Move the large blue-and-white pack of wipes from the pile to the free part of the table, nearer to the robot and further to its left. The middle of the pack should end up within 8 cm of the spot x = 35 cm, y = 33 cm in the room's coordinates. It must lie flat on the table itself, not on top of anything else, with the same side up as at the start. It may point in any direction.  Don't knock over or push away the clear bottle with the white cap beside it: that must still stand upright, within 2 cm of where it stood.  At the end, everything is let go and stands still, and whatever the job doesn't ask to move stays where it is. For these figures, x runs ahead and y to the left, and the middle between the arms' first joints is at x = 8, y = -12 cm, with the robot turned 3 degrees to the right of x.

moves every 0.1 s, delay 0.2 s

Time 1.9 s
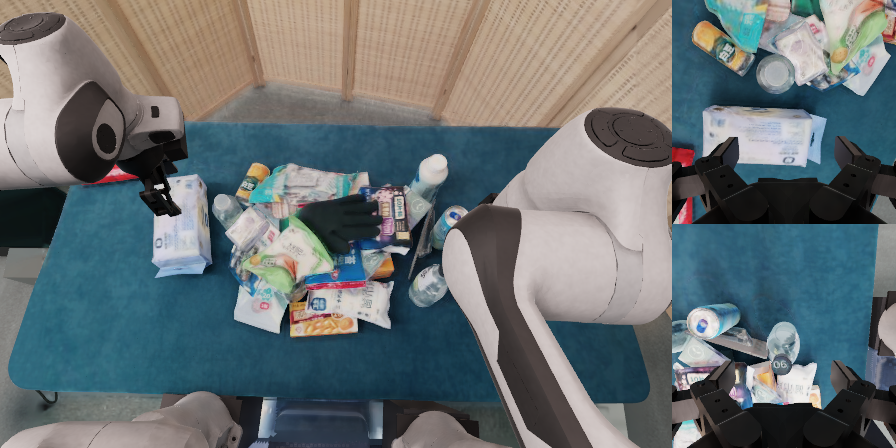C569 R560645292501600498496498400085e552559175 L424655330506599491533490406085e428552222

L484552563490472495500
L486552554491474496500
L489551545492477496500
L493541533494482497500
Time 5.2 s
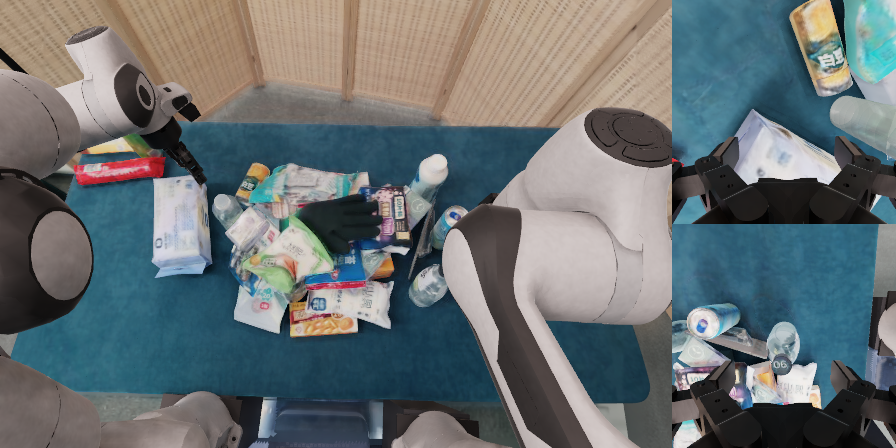C569 R560645292501600498496498400085e552559175 L417691354518596480570473434085e425567267

L503530502503503499500
L502522502503504499500
L498513497503503499500
L495507491503503499500
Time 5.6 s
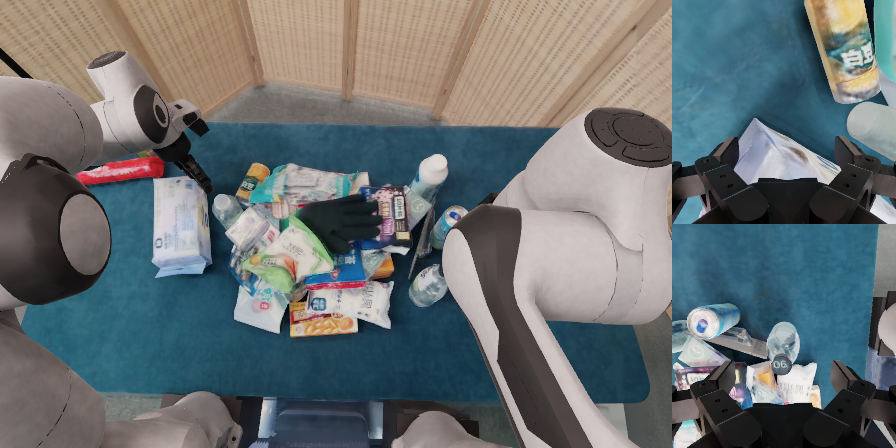C569 R560645292501600498496498400085e552559175 L417702354518596479570472435085e424570272

L492504485503505499500
L490503479503507499500
L489501470503510499500
L487499462503513500500
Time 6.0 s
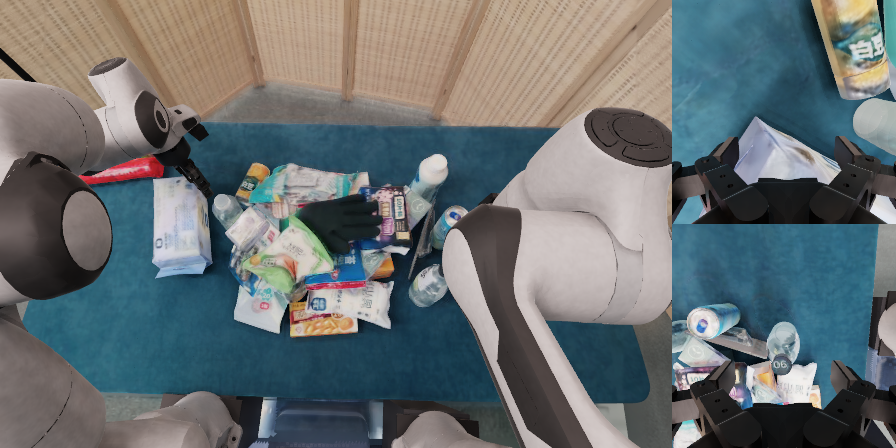C569 R560645292501600498496498400085e552559175 L415704353519596479569472433085e424570272

L484497452503516500500
L481496445503518501500
L477495439503519502500
L475495437503520502500
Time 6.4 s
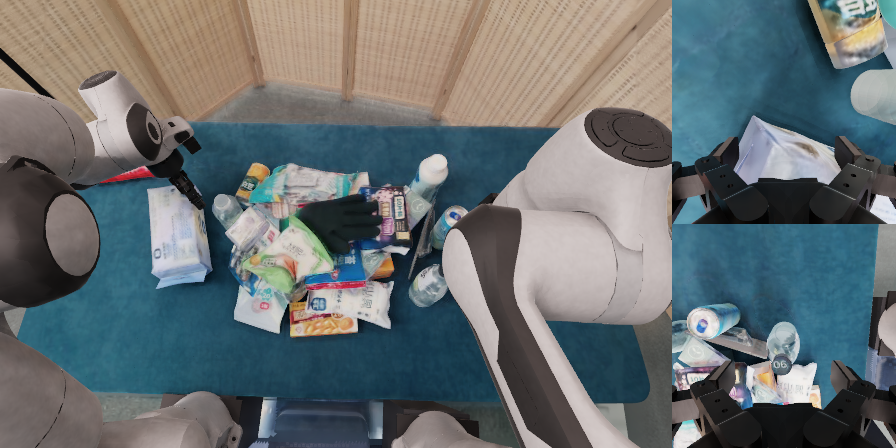C569 R560645292501600498496498400085e552559175 L412705344519596478561471427085e423568269

L475495437503520502500
L476495438503520502500
L476495439503519502500
L477495439503519502500
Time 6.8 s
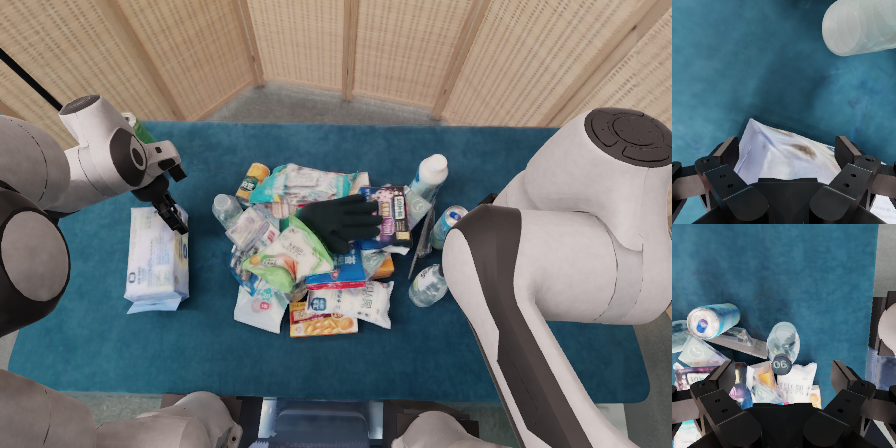C569 R560645292501600498496498400085e552559175 L404705328516596476550471418085e421563261

L480495445503517502500
L482495450503516502500
L487495460503514502500
L490495468503512502500
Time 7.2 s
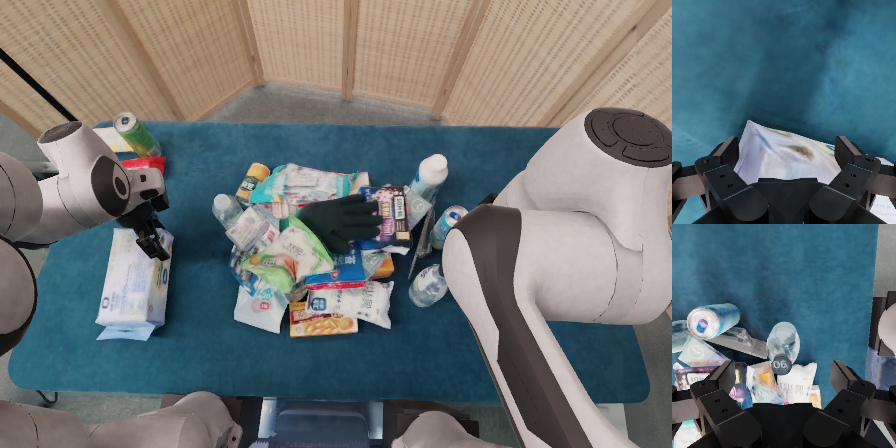C569 R560645292501600498496498400085e552559175 L398705313513596474539471413085e421559254

L497491480503509502500
L502486488503508502500
L505471494503507502500
L507458495502507502500
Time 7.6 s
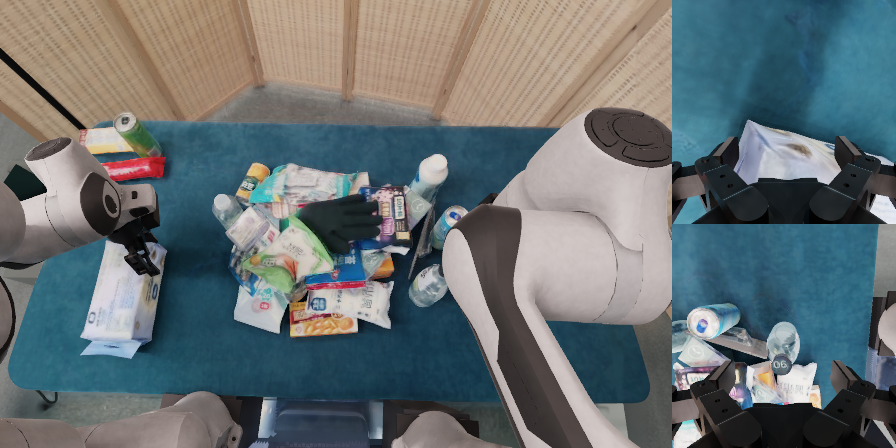C569 R560645292501600498496498400085e552559175 L396704307511596474535472411085e421557248

L508443495502506502500
L508434495502505502500
L506436496502504503500
L503443496501504503500
